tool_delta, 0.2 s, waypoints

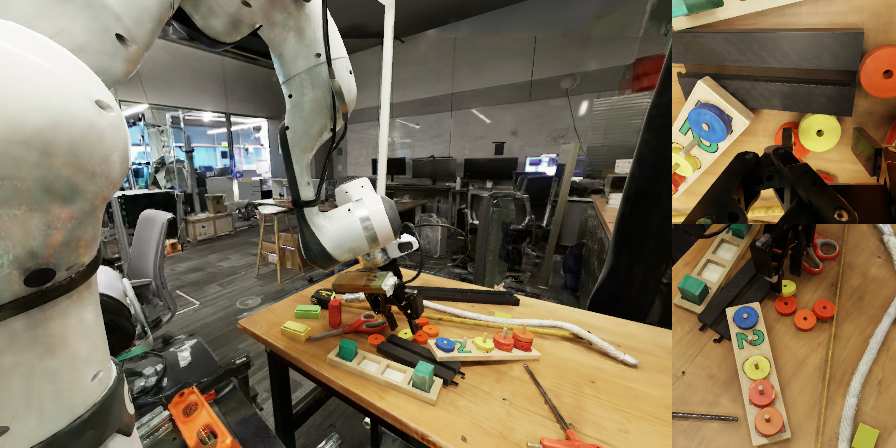R 142 368 591, 33 94 -4, -69 27 68, 48. Camera 398, -1 21 98, 100 3 0

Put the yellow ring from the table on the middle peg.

R497500508500500500499
